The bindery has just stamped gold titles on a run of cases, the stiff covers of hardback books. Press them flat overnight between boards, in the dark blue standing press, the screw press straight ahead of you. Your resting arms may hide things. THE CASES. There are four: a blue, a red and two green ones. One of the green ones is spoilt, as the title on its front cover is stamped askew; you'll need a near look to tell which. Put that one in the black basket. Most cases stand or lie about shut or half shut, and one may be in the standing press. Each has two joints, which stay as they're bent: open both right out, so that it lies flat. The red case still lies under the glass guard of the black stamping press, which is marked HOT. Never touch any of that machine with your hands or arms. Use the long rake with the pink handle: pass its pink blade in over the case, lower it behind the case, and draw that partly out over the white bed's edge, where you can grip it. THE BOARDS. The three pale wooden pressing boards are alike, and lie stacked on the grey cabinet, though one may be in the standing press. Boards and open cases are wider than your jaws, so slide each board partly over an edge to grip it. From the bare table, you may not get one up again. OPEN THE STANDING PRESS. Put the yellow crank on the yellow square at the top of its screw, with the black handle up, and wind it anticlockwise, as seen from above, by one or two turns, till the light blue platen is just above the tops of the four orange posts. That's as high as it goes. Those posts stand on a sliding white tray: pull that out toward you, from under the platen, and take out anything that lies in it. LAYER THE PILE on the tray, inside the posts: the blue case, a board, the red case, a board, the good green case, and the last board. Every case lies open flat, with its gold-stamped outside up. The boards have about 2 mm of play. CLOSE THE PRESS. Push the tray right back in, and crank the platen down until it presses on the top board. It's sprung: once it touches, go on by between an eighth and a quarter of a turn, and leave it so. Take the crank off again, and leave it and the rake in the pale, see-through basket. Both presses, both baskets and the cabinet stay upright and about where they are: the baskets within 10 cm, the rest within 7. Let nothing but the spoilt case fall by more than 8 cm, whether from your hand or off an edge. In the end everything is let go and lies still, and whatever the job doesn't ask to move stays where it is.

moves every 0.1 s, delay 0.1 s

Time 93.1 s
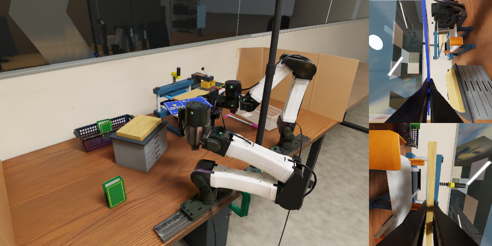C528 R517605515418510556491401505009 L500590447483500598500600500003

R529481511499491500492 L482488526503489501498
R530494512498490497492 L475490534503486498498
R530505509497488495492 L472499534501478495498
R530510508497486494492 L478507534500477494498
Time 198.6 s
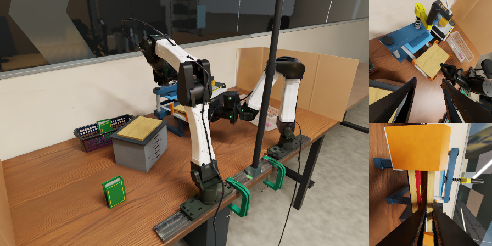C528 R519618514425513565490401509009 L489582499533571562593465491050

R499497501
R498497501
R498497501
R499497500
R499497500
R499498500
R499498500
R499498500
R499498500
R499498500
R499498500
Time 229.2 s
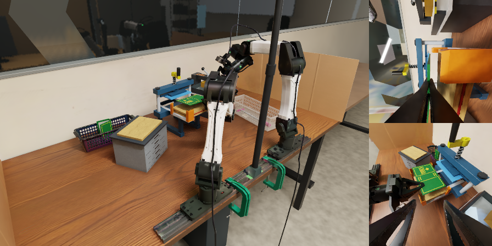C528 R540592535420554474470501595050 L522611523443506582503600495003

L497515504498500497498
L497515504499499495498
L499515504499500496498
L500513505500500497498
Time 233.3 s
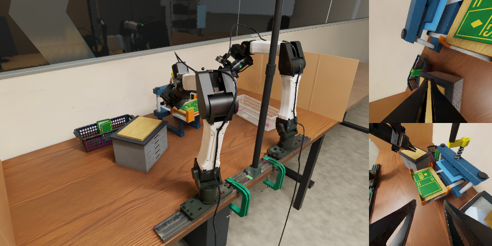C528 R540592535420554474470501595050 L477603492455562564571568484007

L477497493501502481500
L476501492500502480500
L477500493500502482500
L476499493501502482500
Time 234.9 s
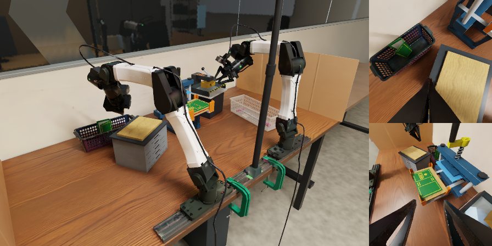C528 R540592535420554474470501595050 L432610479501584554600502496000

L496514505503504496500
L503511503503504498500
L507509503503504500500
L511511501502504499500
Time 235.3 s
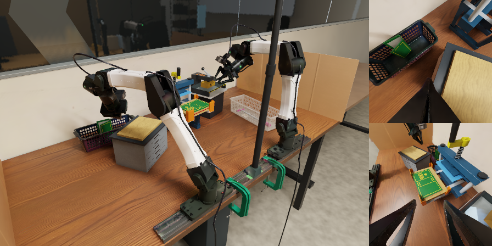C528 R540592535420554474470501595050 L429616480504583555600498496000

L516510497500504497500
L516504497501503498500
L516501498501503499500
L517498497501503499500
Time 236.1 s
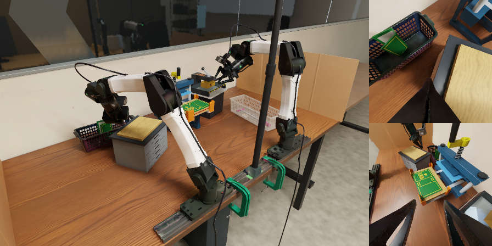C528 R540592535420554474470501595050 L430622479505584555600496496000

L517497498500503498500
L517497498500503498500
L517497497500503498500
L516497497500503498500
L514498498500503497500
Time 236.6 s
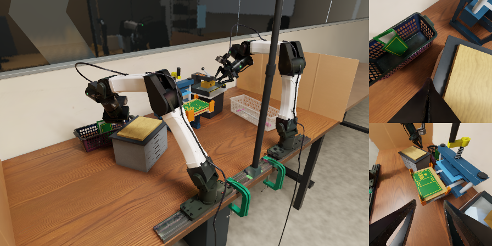C528 R540592535420554474470501595050 L431622479505583555600496496000

L507499500
L502499501
hold
hold
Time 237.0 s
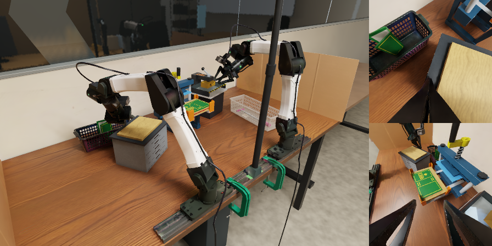C528 R540592535420554474470501595050 L434622478508583555600494494000

hold
L500501501501500502500
L500503501501500503500
L500503501
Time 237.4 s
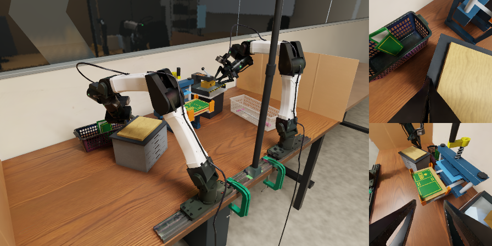C528 R540592535420554474470501595050 L434622478508583555600495494000

L500503501
L502504500
L505505498
L508506497
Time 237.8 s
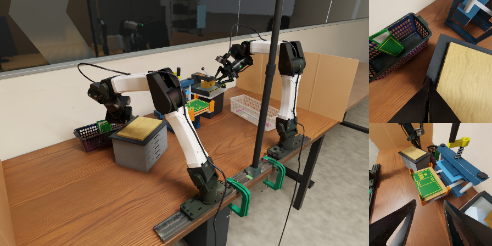C528 R540592535420554474470501595050 L435622478507583556600497493000

L509507496
L511508495
L513509495
L515510494498499498500
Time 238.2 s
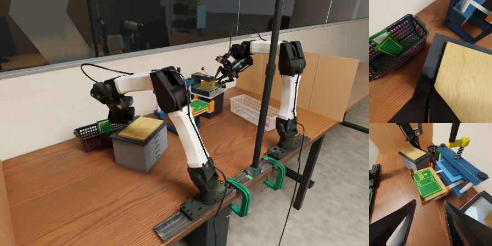C528 R540592535420554474470501595050 L438621477505582557600499493000

L515510494497499498500
L515510494497498497500
L515510494497498497500
L515509493497498497500
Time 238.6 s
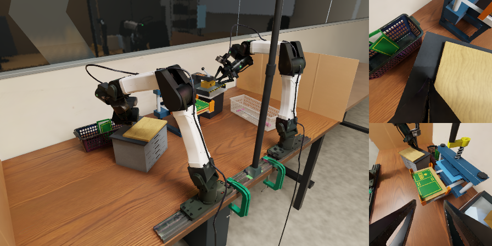C528 R540592535420554474470501595050 L442621475506581558600499492000

L516509492496498496500
L517510492496498496500
L517509492496498496500
L511509494496497496500
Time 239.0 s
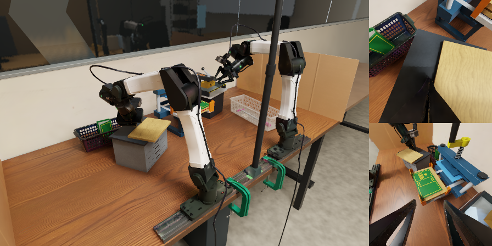C528 R540592535420554474470501595050 L448621473507582557600498491000

L505508496497497497500
L502508497497497497500
L504509496496497497500
L505509495496498496500
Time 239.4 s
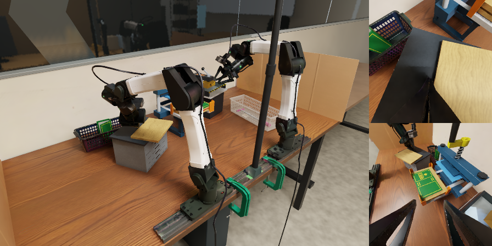C528 R540592535420554474470501595050 L450621472508582557600497491000

L501507496496497496500
L497506497496497496500
L495505498496497497500
L491504500497497498500
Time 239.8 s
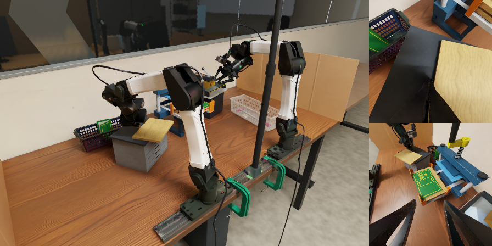C528 R540592535420554474470501595050 L451621472509582556599495492000

L486502503498497500500
L483501505499497501500
L482501506499498502500
L485502505
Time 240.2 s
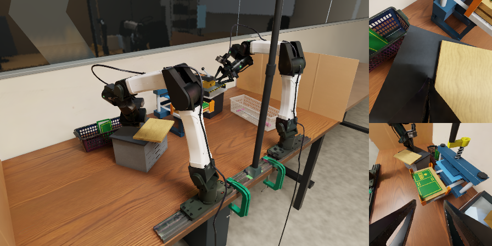C528 R540592535420554474470501595050 L451621472510583555599494492000

L487503503
L488503502
L488503503
L489503503
L489503503
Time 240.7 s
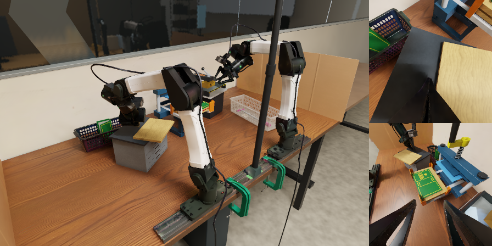C528 R540592535420554474470501595050 L450621472509583556599494492000

L491504501
L494502501
L497500501
hold
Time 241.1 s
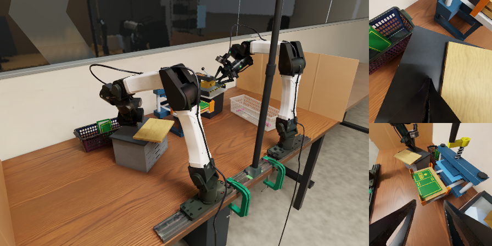C528 R540592535420554474470501595050 L448622473509583555600495492000

hold
hold
R490504493508500503500 L496498499499499499500
R480508485517500506500 L493497498497499499500
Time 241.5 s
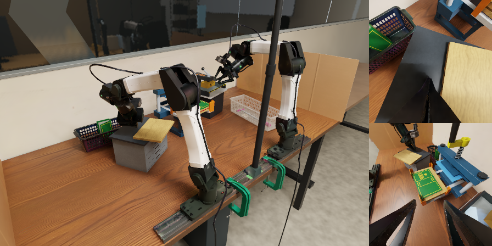C528 R540591536419554476470497595050 L447621473508584554600495493000

R480516467517500505496 L493488499497499503500
R484524458513501503500 L494480499498500507500
R492526470505503499500 L496481499499500507500
R493529473505503499500 L498476498500500509500
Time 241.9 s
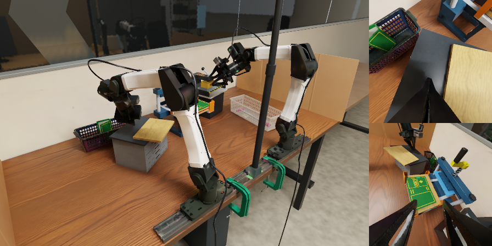C528 R532590528413547487469467589047 L445619473506585552600497494000

R489529472510503501500 L501469498501500511500
R492528475507503499500 L502469498501500510500
R492527474509504500495 L505460500503501512500
R489528475513504502495 L507457500504501512500
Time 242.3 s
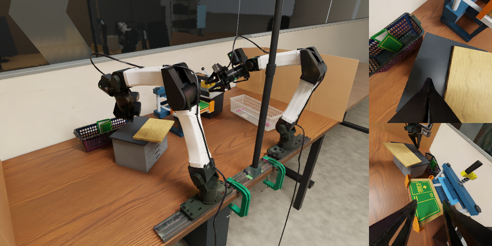C528 R527593518410542493471453583045 L443614473499586552600504495000

R493529477509503500500 L508464500503501509500
R494530481509504499500 L517464504504502504514
R492528482511505501500 L526465509504502499509
R492528479511504501500 L530465512505502498505
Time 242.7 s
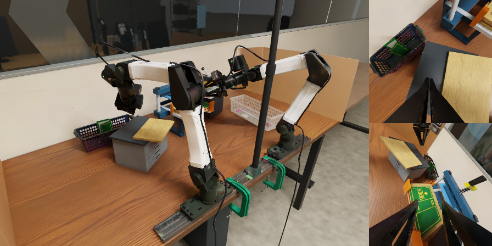C528 R522596510406535498475438575042 L446606474496585553599509493007

R493529480511504500500 L535465516506501495506
R493529482512505500500 L539467517506500491508
R492529481513505501500 L542469519506500488500
R497527489509505498500 L531475514506500491500
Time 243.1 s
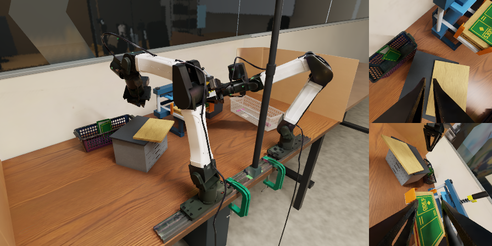C528 R518598500404527501480427565042 L456599480503584554600502491016

R496531490510505497495 L531477514505500490509
R494532487511504498495 L535478515504500488509
R491536480513503498500 L540476520505500486500
R496536489509504495500 L530484516504500489500
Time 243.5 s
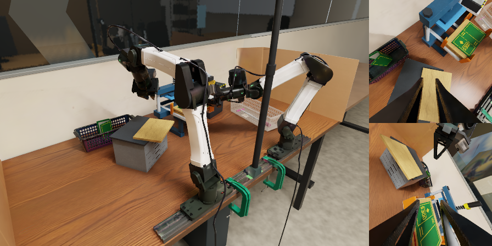C528 R514599493402519504486418556038 L466592485511582557599493491025

R496536490510505495500 L529487516503500487517
R494533487512505498500 L531487518503500486517
R492537479514503498500 L537484522504500485508
R497537489511504495500 L529487515503500488500
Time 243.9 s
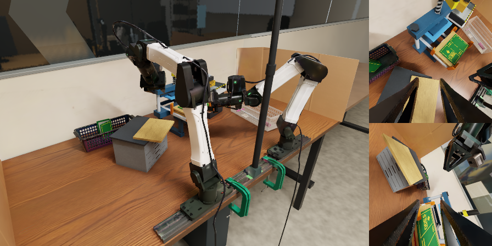C528 R510601487401513506492412547038 L475588491520578559598483491041

R497537489512505495495 L529487515502499487509
R495533485514504498495 L532487518502499486509
R493537480515503497500 L535487519501499485500
R492543478518504497500 L526490513501500488500
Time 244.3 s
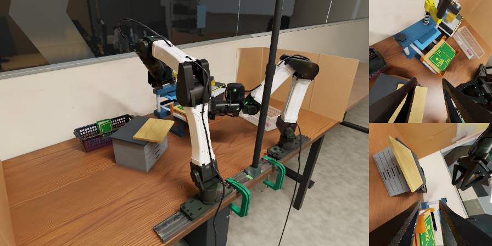C528 R507604480400506507497407536033 L484584497528574561596472490050

R491542475521504498500 L513493506501499492500
R494541481517504496500 L506497501500500495500
R493540483518503494495 L504498500
R490535481518502496495 L504499500
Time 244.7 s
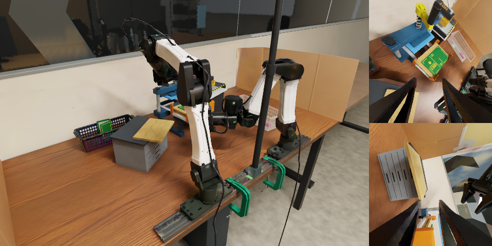C528 R503612470400501507500402521032 L488582499532572561594466491050

R486535476518500496500 L504499499
R490527484514501496500 L503499499
R487520493510502497500 L502500499
R483515498507502497500
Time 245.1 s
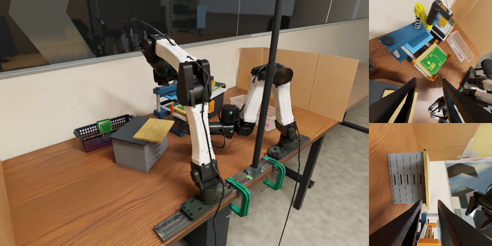C528 R499619463400502505498400506029 L489582499534572561593464491050

R481516497506501497500
R486518499505501496500
R489518501504501496500
R490516503503502496500
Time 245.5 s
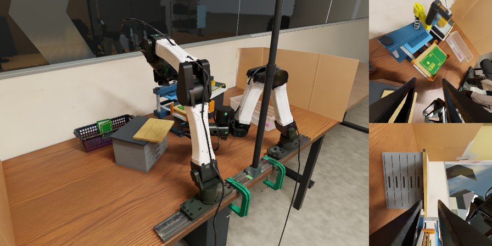C528 R493619462400500505500400502029 L489582499534571561593464490050

R490514503502502497500
R490514504502502497500
R491515505502502497500
R491515506501502496500
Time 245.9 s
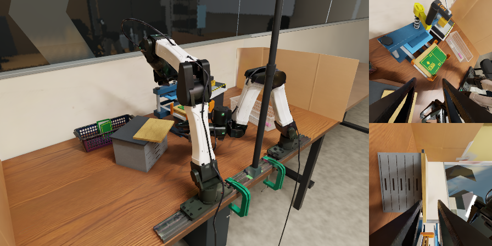C528 R490618462400499505501400502029 L489582499534571561593464490050

R492516507501503496500
R494515507501503496500
R497517506501502496500
R498517506501502496500
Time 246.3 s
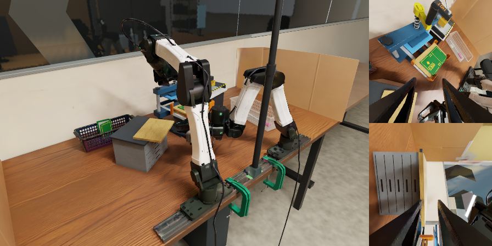C528 R488617462400499506502400502029 L489582499534571561593464490050

R498518506501502496500
R499517506501502496500
R499517506501502496500
R499513505501502497500
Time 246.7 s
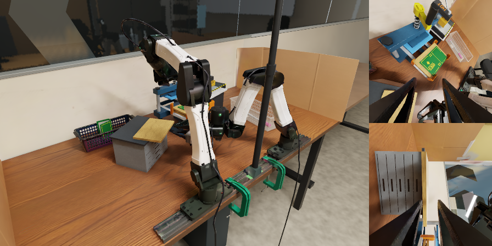C528 R488619462400500506500400501029 L489582499534571561593464490050

R500508503
R500504502
R500501502
R500501502
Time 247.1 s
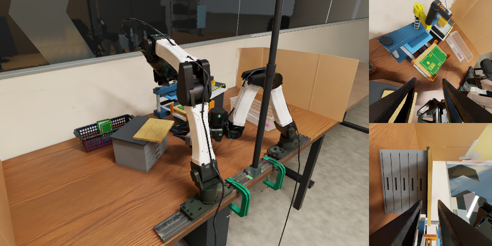C528 R488622463400502507498400501029 L489582499534571561593464490050

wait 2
R497503499501499498500
R493504497501498497500
R489501497
R487498497
R486498498
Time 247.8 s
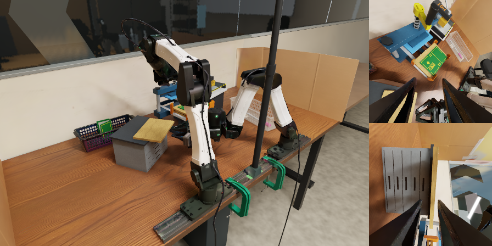C528 R486623464400505508495400500029 L489582499534571561593464490050

R486499499
R487499499500499501500
R489498498
R491498497
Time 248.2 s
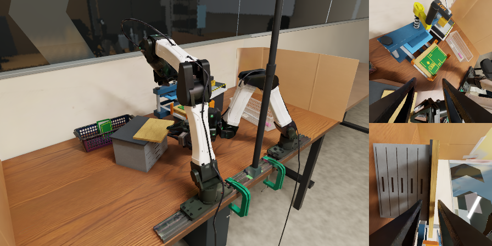C528 R481623464400505509495400500029 L489582499534571561593464490050

R492497498
R491496498499499502500
R491495498499499503500
R493496498
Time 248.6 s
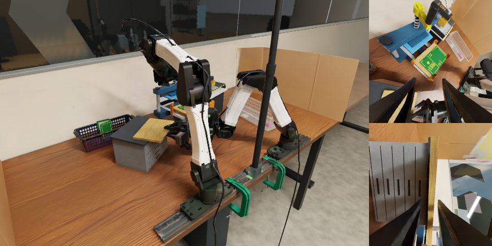C528 R478622465400504509496400500029 L489582499534571561593464490050

R496496498
R498496498
R499497498
R499497498
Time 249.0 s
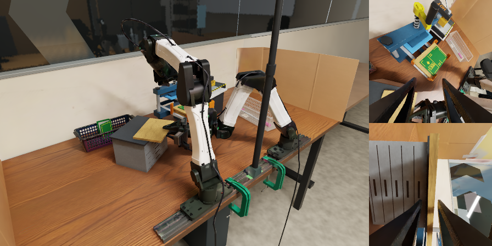C528 R477622465400503509497400500029 L489582499534571561593464490050

R499497497
R499497497
R499498498
hold
hold
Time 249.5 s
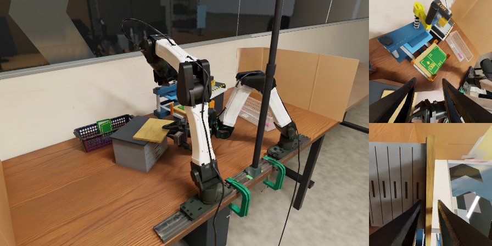C528 R477622464400502508498400500029 L489582499534571561593464490050

hold
hold
R500503500500500498472
R500506500500500497472
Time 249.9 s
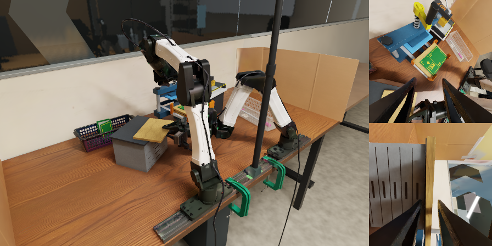C528 R477622464400502508498400500019 L489582499534571561593464490050

R500495501500500497492
R501484501500500497492
R503472502500501498492
R504462503501502499492
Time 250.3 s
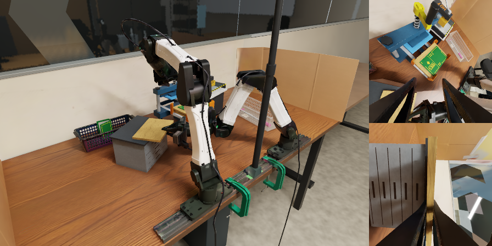C528 R476621464400506508494400500009 L489582499534571561593464490050

R510452511500505502492
R515442520500507505492
R523443530500510508492
R530453537499513509492
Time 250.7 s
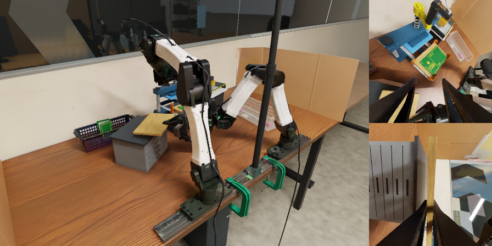C528 R478612466401508510492400500009 L489582499534571561593464490050

R535472540500514506492
R528485531500511503492
R529489531500512501492
R533491534500512500492
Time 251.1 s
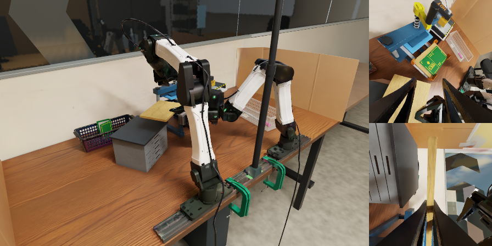C528 R485605476402503520497400501009 L489582499534571561593464490050

R538492539500514499492
R529492530500511499492
R529492529500511500492
R532492531500511500492
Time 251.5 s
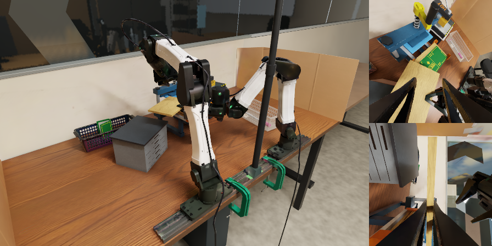C528 R493604485405505530495400501009 L489582499534571561593464490050

R538491537500513500492
R530490528500510501492
R530490527500510501492
R532494529500510500492
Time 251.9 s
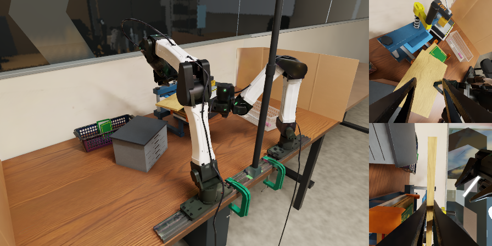C528 R500602494408505539495400501009 L489582499534571561593464490050

R537493535500512500492
R538488536500513503492
R538485535500512505492
R537485534500512505492
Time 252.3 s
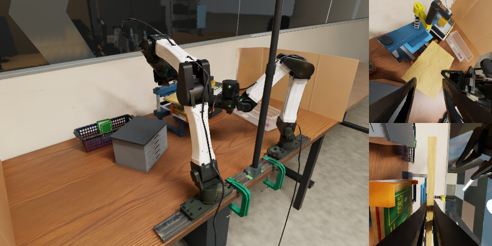C528 R509600505413504549496400501009 L489582499534571561593464490050

R528488523500509504492
R519502515500506504492
R514516511500504502492
R511525511500503499492
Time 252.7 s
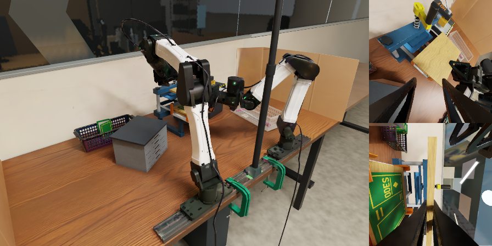C528 R515596512417497556503400500009 L489582499534571561593464490050

R508531507499502496492
R506526504499501496492
R506522502499501496492
R506519502499501497492
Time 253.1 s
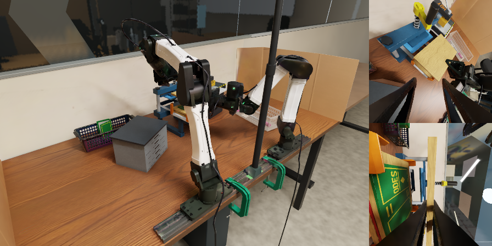C528 R516602515418499558502400500009 L489582499534571561593464490050

R506517501499501497492
R506516501499501497492
R506516501499501497492
R507516501
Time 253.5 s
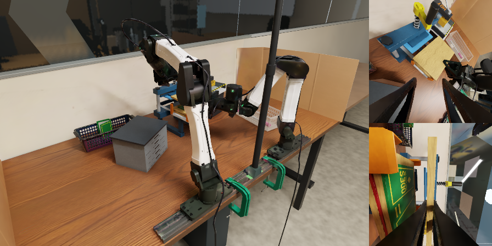C528 R515606515419500558500400501009 L489582499534571561593464490050

R507514501
R507511501
R508508501
R508506501
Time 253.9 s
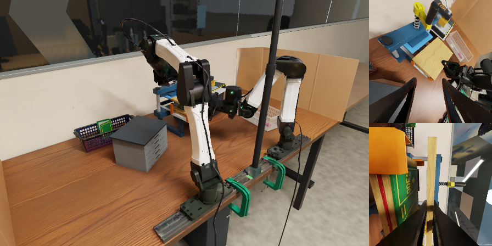C528 R515608515419501558499400501009 L489582499534571561593464490050

R508506501
R508506501
R506504501
R504500500
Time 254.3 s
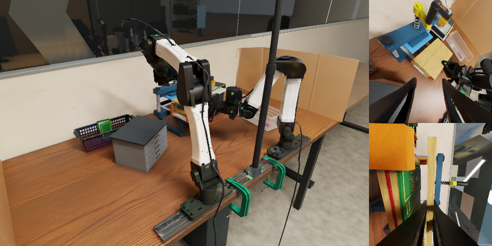C528 R517610515419503558498400501009 L489582499534571561593464490050

R502497500
R501497500
R501496500
R501496500
R501496499
R500497500
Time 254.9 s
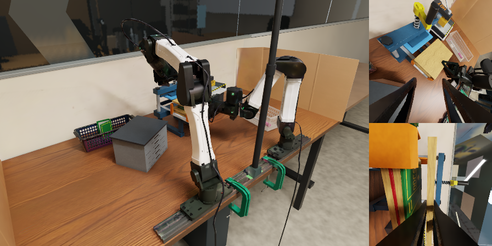C528 R517610515419503558498400502009 L489582499534571561593464490050

hold
hold
hold
R499503500
R499507501
